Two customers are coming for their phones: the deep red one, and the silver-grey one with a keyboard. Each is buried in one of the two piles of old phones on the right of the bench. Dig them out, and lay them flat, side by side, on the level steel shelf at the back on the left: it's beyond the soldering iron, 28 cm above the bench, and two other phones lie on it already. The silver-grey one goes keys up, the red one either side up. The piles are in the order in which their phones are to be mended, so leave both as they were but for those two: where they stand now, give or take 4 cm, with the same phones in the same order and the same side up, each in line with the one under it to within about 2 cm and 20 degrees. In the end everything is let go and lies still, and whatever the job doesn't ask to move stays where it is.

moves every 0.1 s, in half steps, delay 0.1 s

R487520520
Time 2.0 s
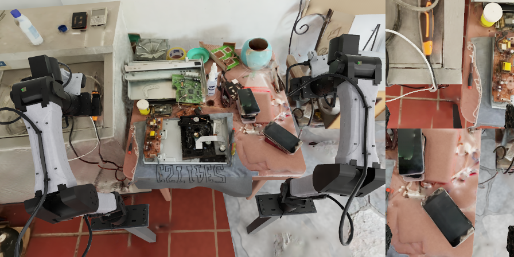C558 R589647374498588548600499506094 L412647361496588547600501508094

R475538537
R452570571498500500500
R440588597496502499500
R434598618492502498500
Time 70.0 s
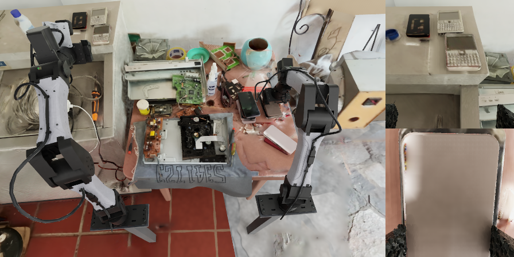C558 R588717417496597524599500513066 L399628416494537593600500507080

R499502498500500502516
R499500498500500502512
R501498494
R501498494
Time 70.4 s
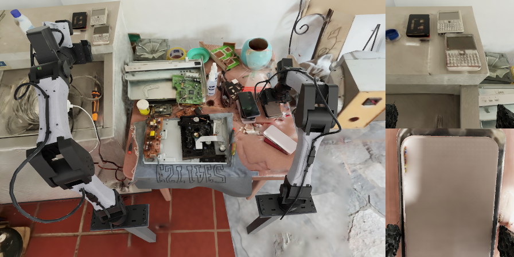C558 R588717418497597524599500513080 L399628416494537593600500507080

R501498494
R501472494
R501446494
R501410471498492500500
R501374453500486500500
R501378420504470501500
R500388399508458500500
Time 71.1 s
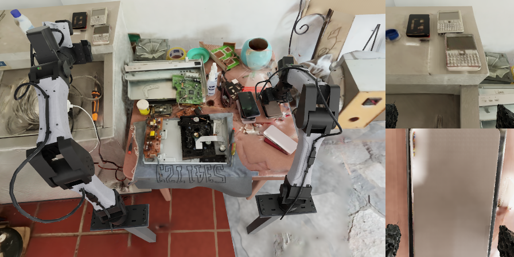C558 R587712414496598521599501515080 L399628416494537593600500507080

R502424383506450501506
R500460381500446502506
R499480387499442504506
R494482388501440504500
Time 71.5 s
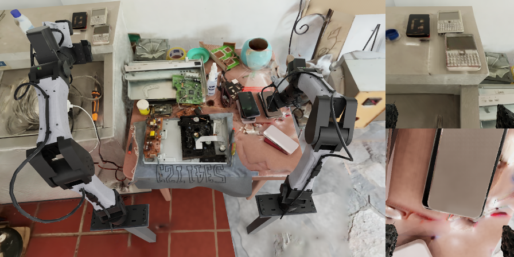C558 R589703398493597521594499535086 L399628416494537593600500507080

R495476386505442505500
R491470383507442504500
R490470395507454506500
R490476407505464505500
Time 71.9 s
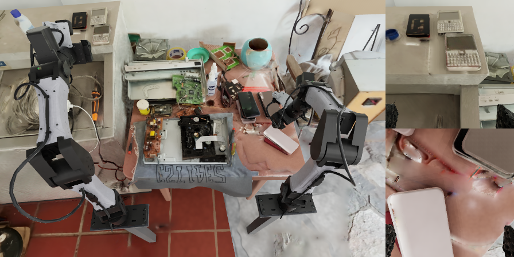C558 R590704380488598518583500556088 L399628416494537593600500507080

R490478440503476505500
R489482462501484504500
R488480481502488507500
R490482483502492507500
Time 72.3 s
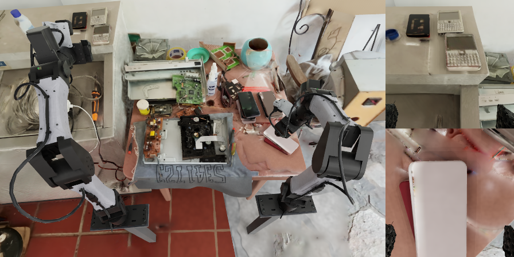C558 R590703373486597518577499564088 L399628416494537593600500507080

R490482483501494506500
R490482483501494506500
R491482486501496504500
R494486490
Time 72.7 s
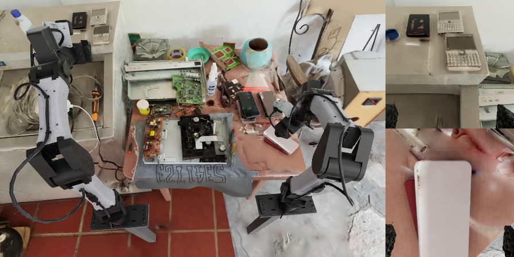C558 R589702372485597518575500566088 L399628416494537593600500507080

R497494495
R499498498
hold
hold
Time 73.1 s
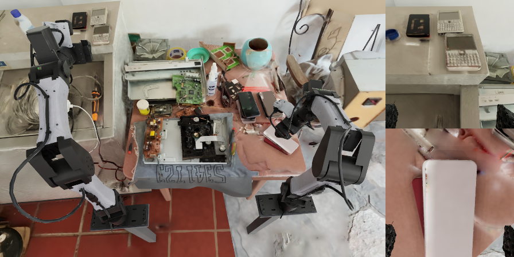C558 R588701371483597518575501567088 L399628416494537593600500507080

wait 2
R506522493
R510544484
R512562482
R513562497506498499500
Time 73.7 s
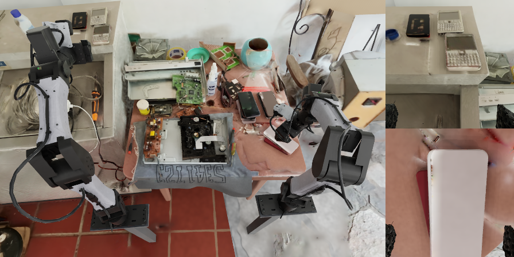C558 R589705366482598513575505566088 L399628416494537593600500507080

R512548519513498497500
R509542529515498497500
R507536531513498497500
R506534528509498498500
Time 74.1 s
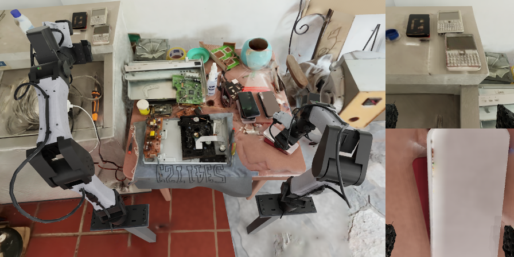C558 R589712365483597514575504566088 L399628416494537593600500507080

R504530526
R503528521
R502522517
R501520515
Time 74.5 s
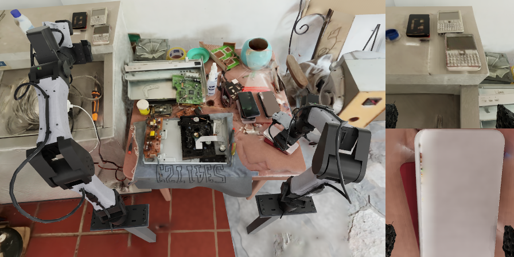C558 R590715366483597517575502566088 L399628416494537593600500507080

R501518513
R502518511
R500516510
R500516508
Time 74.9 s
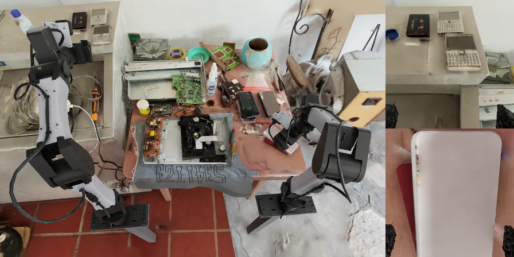C558 R590715367483597517575501566088 L399628416494537593600500507080

R501514506
R501508506
R499502506
hold
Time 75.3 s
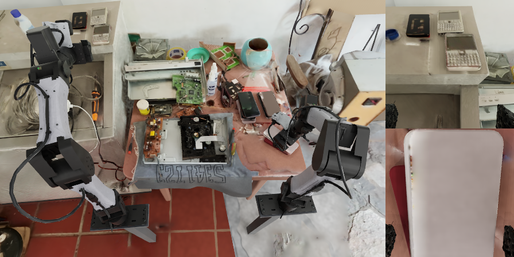C558 R590717368483597517575501566088 L399628416494537593600500507080

hold
hold
hold
R500500498500500500465
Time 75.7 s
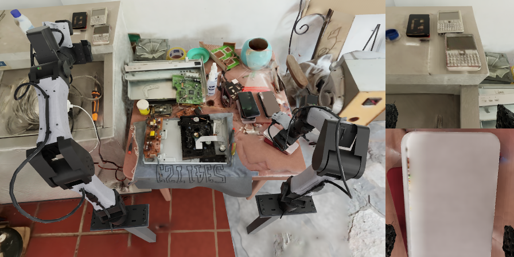C558 R590717368483597518575501566088 L399628416494537593600500507080

R500500498500500500465
R500500498500500500482
R500500498500500500488
R500500498500500500488
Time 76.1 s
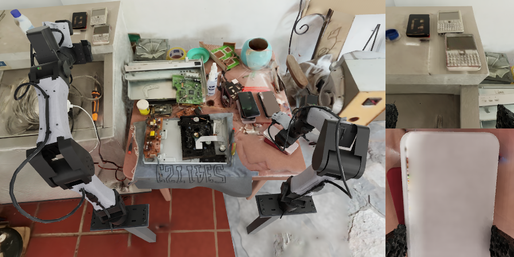C558 R590717368483597518575501566066 L399628416494537593600500507080

R500500498500500500488
R498472500
R500444502
R498416543500510500490
R498388584502522500490
R495408622504542499490
R492454626496562501490
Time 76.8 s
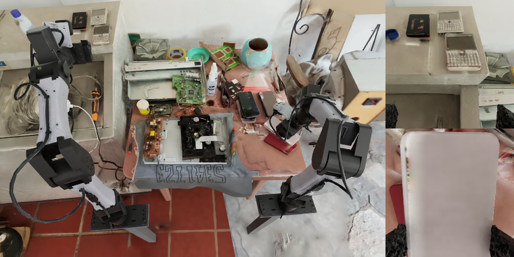C558 R590706377484596522577499564066 L399628416494537593600500507080

R493492616489576502490
R500498619490582500490
R506490627495580495490
R510484630499574494490
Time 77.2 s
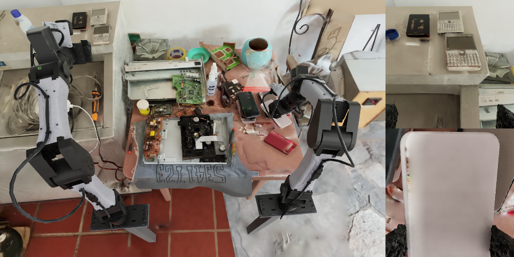C558 R587706397487597521592503540066 L399628416494537593600500507080

R511498610501556494490
R512514587499538494490
R512528554498524493490
R511534540499516494490
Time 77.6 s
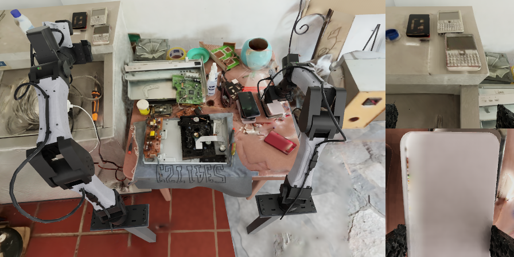C558 R586708414491597523598504519066 L399628416494537593600500507080

R509526523502512492490
R508518525506510491490
R508506525508508492490
R509506521506508491490
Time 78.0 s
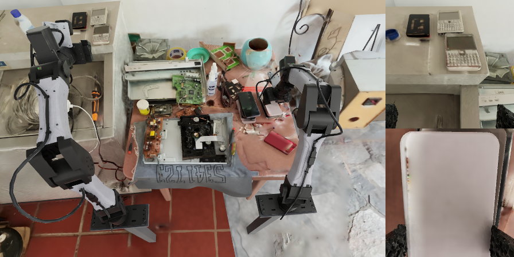C558 R586713415492597521599505516066 L399628416494537593600500507080

R508504516506508493490
R509504514504508493490
R509502514504508493490
R509502514504506493490
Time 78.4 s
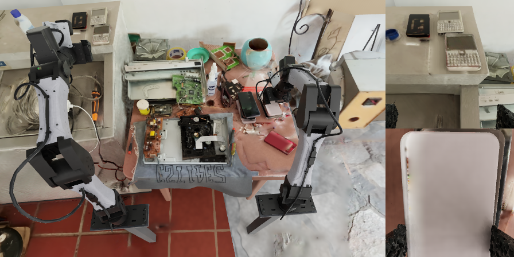C558 R586714415492597522599504515066 L399628416494537593600500507080

R507502514504506493490
R505502512503504495490
R506502510
R504502509
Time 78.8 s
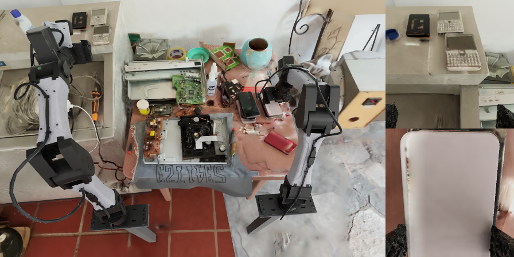C558 R587714416495597522599502513066 L399628416494537593600500507080

R502500507
R501500504
R501500504
R501500504
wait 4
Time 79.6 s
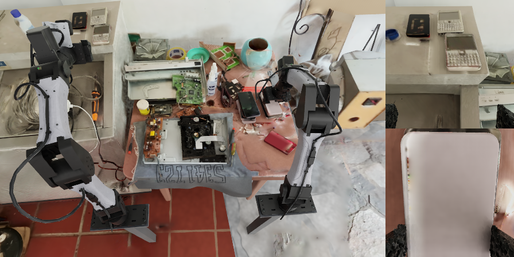C558 R587714417497597523599501512066 L399628416494537593600500507080

hold
hold
R500500500500498500516
R500500500500498500516
R500498498500500500512
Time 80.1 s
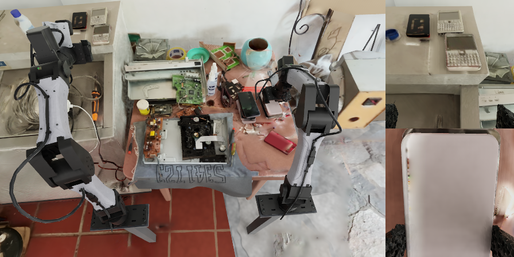C558 R588715418497597523599500512074 L399628416494537593600500507080

R499492494
R498490493
R498490493
R500462492
R500436490
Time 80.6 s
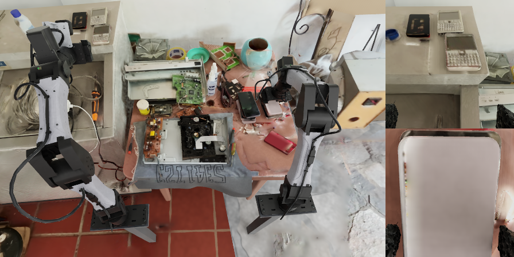C558 R588715418497597524599500512080 L399628416494537593600500507080

R499412461496490499500
R496400425493482496500
R495416394489468495500
R494438381485460494500
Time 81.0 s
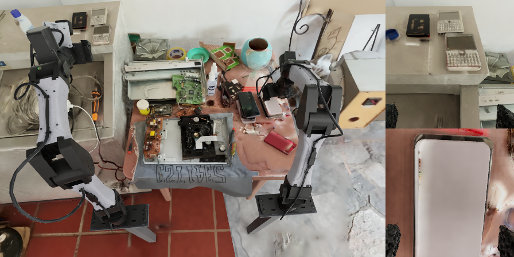C558 R587706416497597524599499517080 L399628416494537593600500507080

R495476375477454492500
R497502378473450491500
R498508382473448491506
R499502387475448492506
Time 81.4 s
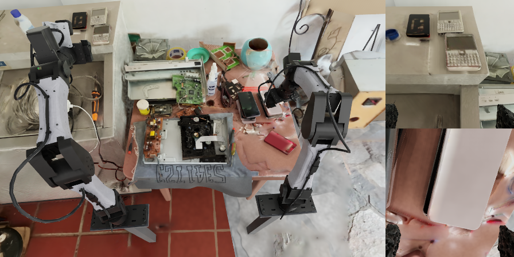C558 R587701402496598517593497538082 L399628416494537593600500507080

R500494389480448491505
R501494387480448491500
R501500379480448489500
R500506372478448489500
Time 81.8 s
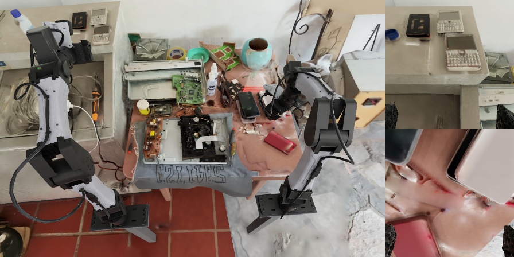C558 R586702389496600509580498560087 L399628416494537593600500507080

R501512377480458491500
R499512387483466494500
R497506417487478495500
R497500444491486496500
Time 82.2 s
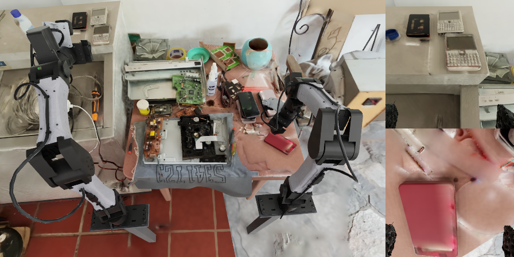C558 R587704375499600502568499573087 L399628416494537593600500507080

R498496465493492496500
R498498467492494498500
R498498467492496498500
R496498466492496498500
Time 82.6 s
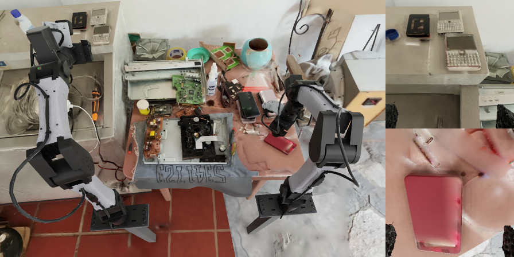C558 R587704373499600502565499576087 L399628416494537593600500507080

R497498470492498498500
R497498477494498501500
R500500484
R500502490
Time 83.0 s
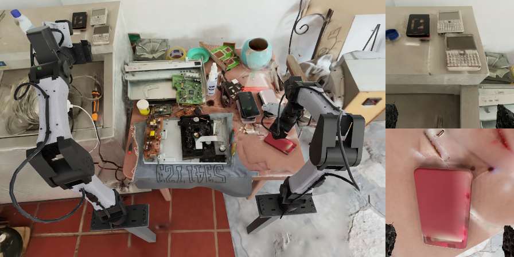C558 R586704370500600500564500577087 L399628416494537593600500507080

R501500496
hold
hold
hold
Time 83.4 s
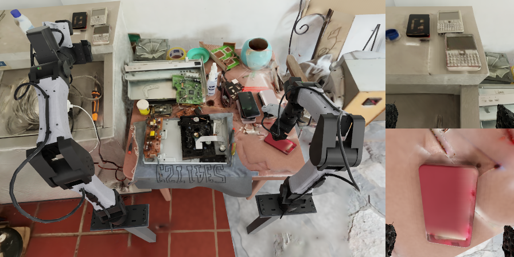C558 R586704369500600499564501577087 L399628416494537593600500507080

hold
R506522493
R512544484
R513560487502498499500
R516562504509498498500
R512552526513498499500
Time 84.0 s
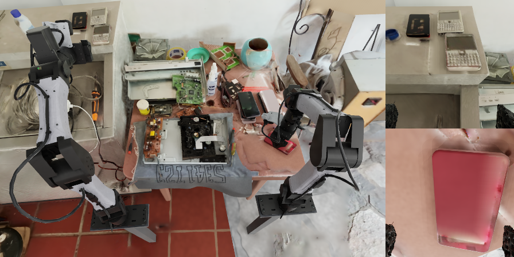C558 R587711363500600493563506577087 L399628416494537593600500507080

R510546533515500499500
R510540537513500499500
R507540531509500498500
R506536526
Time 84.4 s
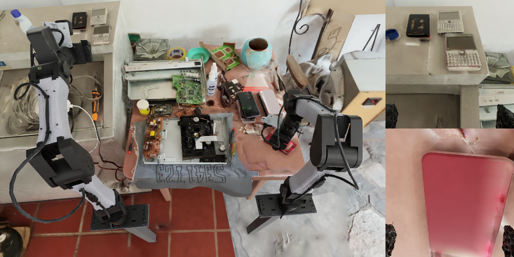C558 R588716364500600497562502578087 L399628416494537593600500507080

R505532522
R505526522
R504524517
R504522515
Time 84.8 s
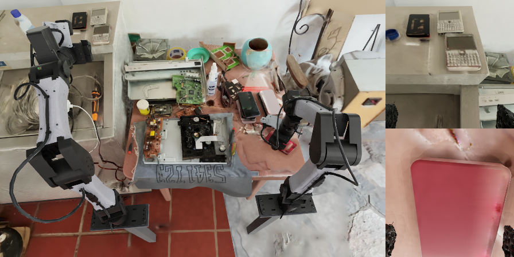C558 R588718365500600499562501578087 L399628416494537593600500507080

R503520513
R503520511
R503520511
R504516509
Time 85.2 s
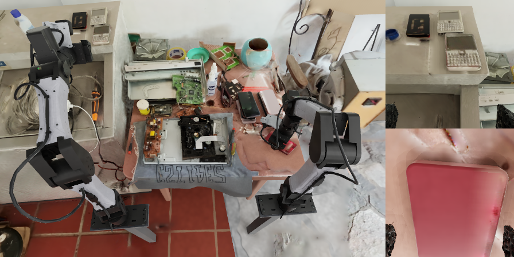C558 R588719366500600499562501578087 L399628416494537593600500507080

R502510509
R502504507
hold
hold
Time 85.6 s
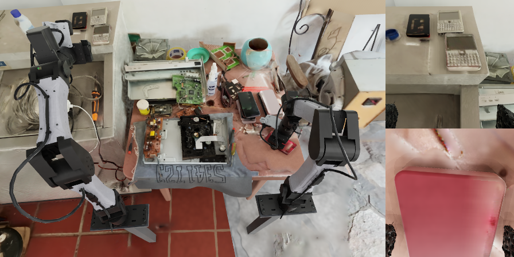C558 R588720367500600499562500578087 L399628416494537593600500507080

hold
hold
hold
R499500498498500501465
R499498498498500501465
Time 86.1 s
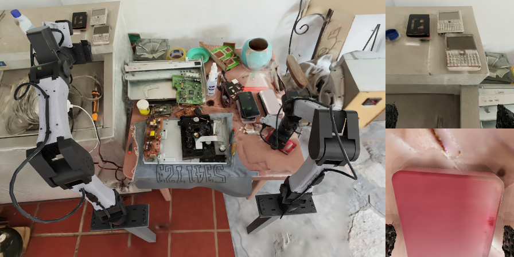C558 R588720367500600499563500578079 L399628416494537593600500507080

R500498498500500500481
R500498498500500500488
R500498498500500500488
R500498498500500500488
R500472498 L522508485
R500446498 L544518470
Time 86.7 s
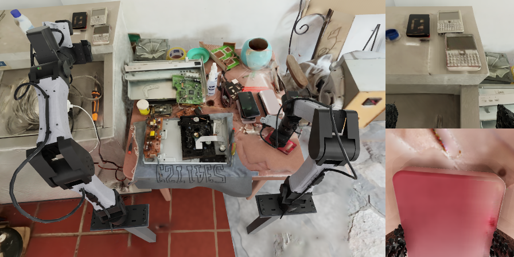C558 R588720367500600499563500578065 L399628416494537593600500507081

R500398498 L582534440502508500506
R499354504 L618526420508516502506
R482342506504524499490 L638514408514524501507
R465354493502548500490 L638508408516526502500
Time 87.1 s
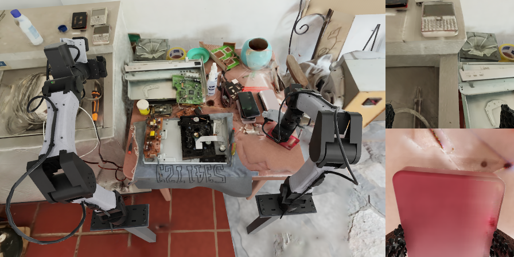C558 R589709370500600500563500577065 L412639406500543590600499500087

R441398480494574501490 L635516411516530500505
R421430477491590502490 L634530415513532499500
R416452482494600501490 L634536415511534498500
R422464491498608501490 L634536415509536498500
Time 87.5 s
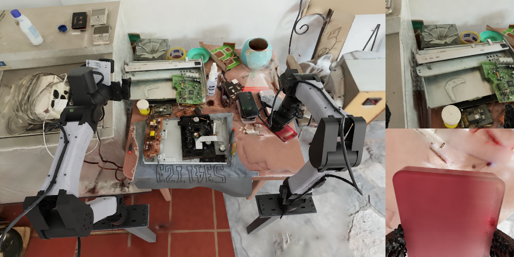C558 R580695370500600499582500557065 L435646390517540590598500481093

R424474498500612500490 L634536413509538498500
R425480504500614500490 L632538413509538496500
R424484508500616500490 L632542413509536496500
R423484510500616500490 L630542414509534496500
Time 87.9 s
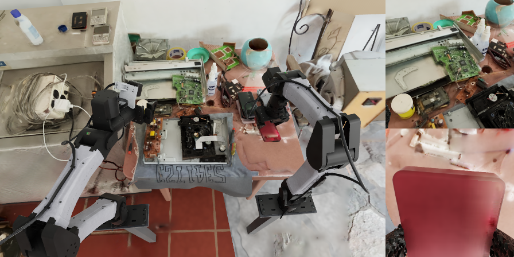C558 R567693370500600498599500513065 L459655374540539583590500457093

R421484510500616500490 L628542420509532496500
R418482509502614500490 L627542426508530494500
R411484509502614500490 L630544437508526494500
R405484510502614500490 L632546446508522492500
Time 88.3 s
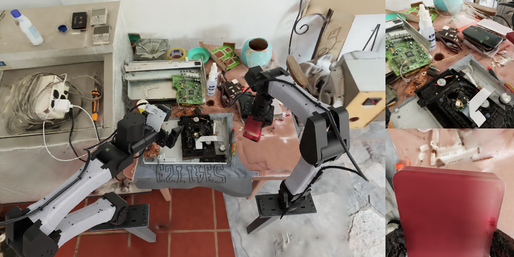C558 R555693372500600498593500463065 L483665358559539571577501436093

R409484509500590500490 L640552466508518492500
R418484507500568500490 L640556482507514489500
R451484500498544500490 L624542514509504488500
R474486496498528500490 L613530536510498484500
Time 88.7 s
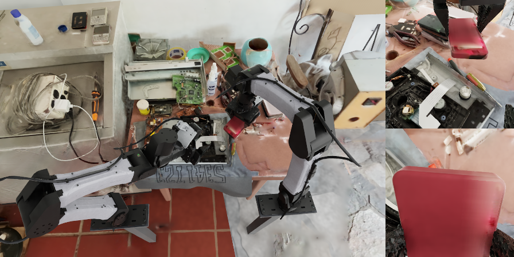C558 R541692375499600499573500432065 L506679350568543559565502424093

R492486492498518500490 L587504550512494482500
R494486490498512500490 L577476556513494479500
R494486492500508500490 L554450540514496477500
R493486494 L535448527513496479500
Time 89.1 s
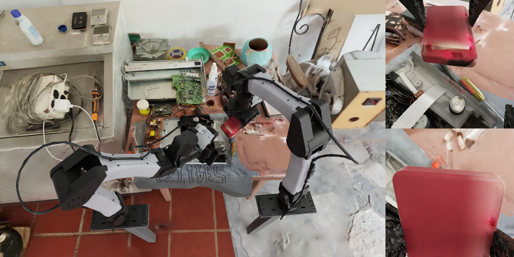C558 R540692375499600499567500426065 L518689355568543559565502424093

R493488494 L517460514510496484500
R495490497 L512470511507496489500
R499494498 L510476511504496491500
R500496498 L508480508504496493500
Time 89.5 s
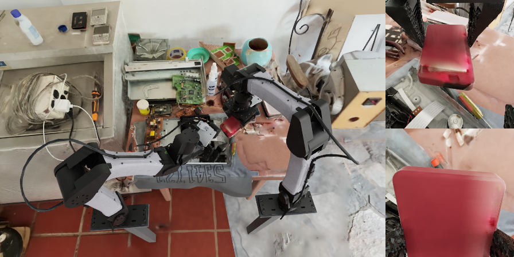C558 R539691375500600499566499425065 L520686357570538561565502424093

L508482508504496493500
L507486506
L506492501
L504498499
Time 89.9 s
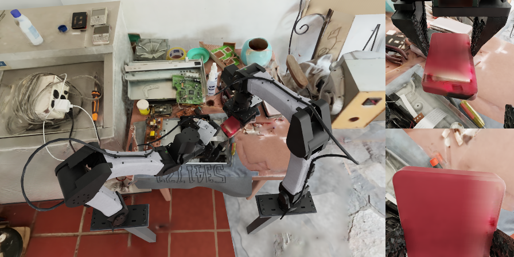C558 R539691374500600499565499424065 L521683358569535563567501426093

L503500497
L501502496
L501502496
hold
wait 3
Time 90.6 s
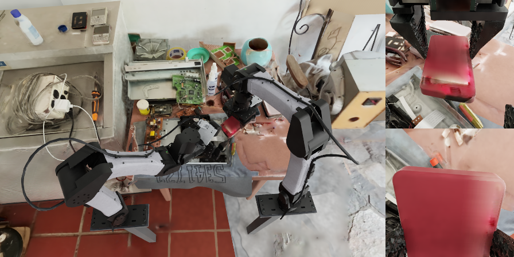C558 R539691374500600499565499424065 L521683358570534563567501426093

L519516517
L537528536
L552532550
L554526556
L546504548
